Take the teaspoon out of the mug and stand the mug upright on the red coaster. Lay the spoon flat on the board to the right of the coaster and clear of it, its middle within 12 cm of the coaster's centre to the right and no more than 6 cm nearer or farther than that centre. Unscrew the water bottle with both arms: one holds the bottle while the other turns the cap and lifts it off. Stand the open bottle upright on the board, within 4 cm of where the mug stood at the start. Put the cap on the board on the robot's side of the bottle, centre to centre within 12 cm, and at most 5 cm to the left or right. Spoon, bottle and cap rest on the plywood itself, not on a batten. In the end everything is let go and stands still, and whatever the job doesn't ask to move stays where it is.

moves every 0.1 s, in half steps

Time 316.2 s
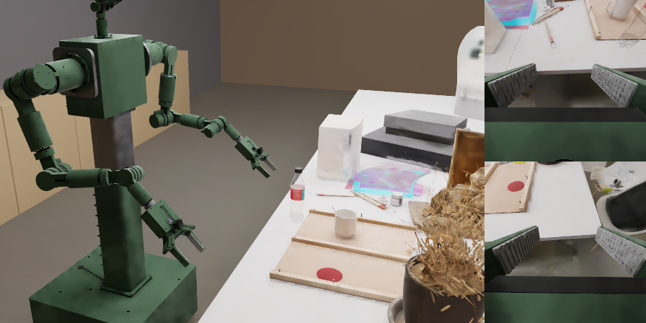C519 R462699597566569470457501410087e333649646 L536707798570566473462502408086e407652858 E500545

R475506502503502507500 L475498487499506498500 B500500501
R449510502506504515500 L448496475498512496500
R419514504512506523493e474492459 L416498462498520494500
R398518505514510529493e469488444 L396498451495524493500
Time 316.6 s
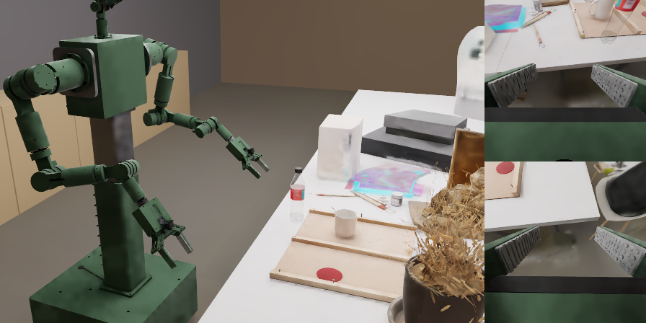C519 R448702598554580473453502412083e330649642 L523706791569563463452502412086e398651862 E500545

R389518500513510531490 L387500451495526493500
R390520504515508530500 L385498451495526493500
R391518505517508530495e480486454 L385498449496526495500
R389520504517510530500e480482448 L386498449496526495500
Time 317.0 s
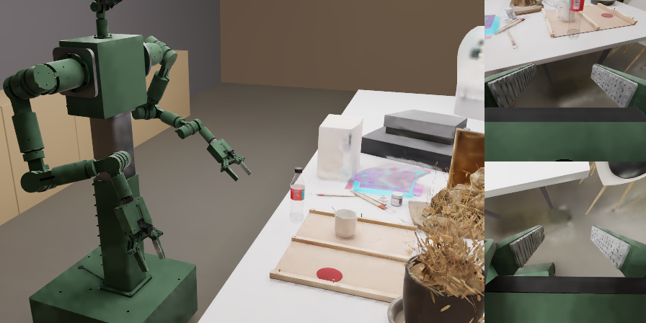C519 R424706600532593481447501415074e326646634 L499704780563557448436501423086e384648871 E500545

R389518500517510530493 L386496449495526493500
R390518504519510529500 L385498449493526494500
R393518505519510529494 L386498449494526496500
R395518504519510529500e482482462 L387498451494526496500
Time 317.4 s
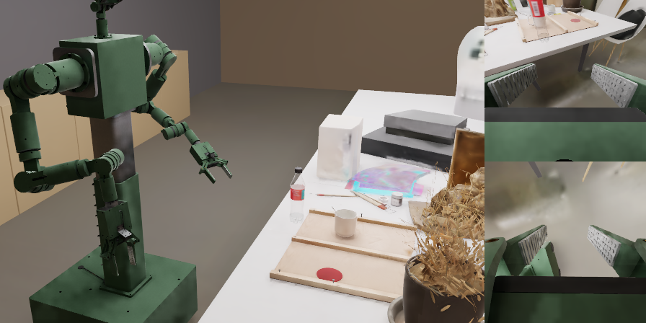C519 R402710601511599492441500419068e323645629 L478703770555552435424501435086e376643878 E500545

R418514502516508522500e479480461 L386496449492526497500
R438510498511506515500 L385496449494526496500
R470504500505502507500 L387496451494526496500
R493502499 L386496449492526497500
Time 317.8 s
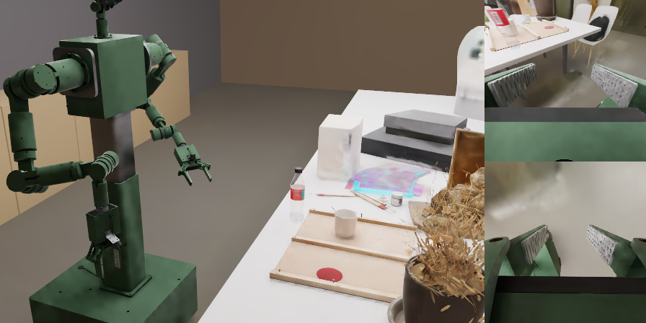C519 R390712601500600500438500422065e320642624 L451701757541546421411500454086e372639884 E500545

L386496449492526497500
Re492488482 L386496449492526497500
Re491486478 L389494450493526499500
R497498497 L392494451493526499500
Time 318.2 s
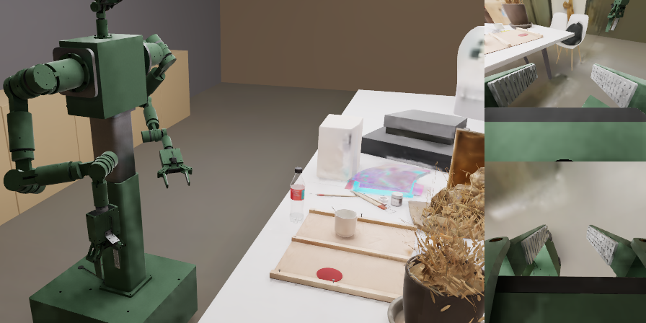C519 R389712601500600500438500422065e319641622 L427700746526540412404500472086e372638886 E500545

L415496460493520499500
L437498470495514498500
L468498486497508499500
L492498497
